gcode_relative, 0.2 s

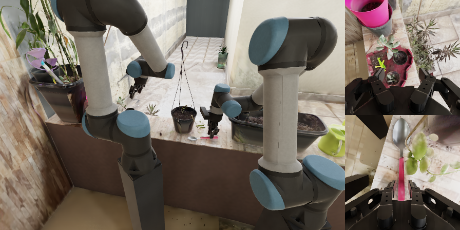R 374 48 33, -3 8 -100, 91 41 0, 28. L 423 533 191, 7 41 -91, 99 -15 0, 75. Camera -499 12 712, 80 25 -55, 29 -96 0

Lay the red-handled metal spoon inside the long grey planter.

T1 G91 G1 X0.2 Y0.2 Z-2.0 A0.0 B0.0 C0.0 S28.1
T2 G91 G1 X0.0 Y0.0 Z0.0 A0.0 B0.1 C0.0 S74.9
